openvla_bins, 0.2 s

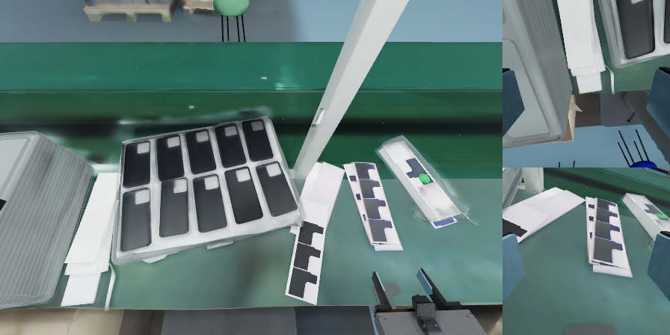R 318 240 437, 5 -58 81, 97 -16 -17, 82. L -458 62 325, 3 48 88, 100 3 -6, 82. Camera 625, 1 -48 -87

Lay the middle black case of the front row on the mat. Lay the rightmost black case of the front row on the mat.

107 114 132 107 127 167 255 162 134 140 133 146 155 255
